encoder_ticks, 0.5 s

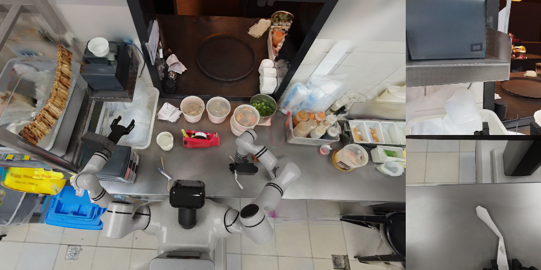R joints 45 82 -113 -88 -105 -106 44, 268 -233 21, -19 0 -98, -1 100 0, 25. L joints -7 -113 35 122 111 82 -150, 429 323 264, 94 -26 -23, -26 -97 2, 62. Camera -35 -42 1185, 40 0 -92, 3 -100 2
2562,2986,760,1052,848,846,2553,25,1966,759,2450,3439,3316,2982,341,62

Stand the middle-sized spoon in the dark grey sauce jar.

2551,2995,750,1053,835,860,2549,25,1966,759,2450,3439,3316,2982,341,62
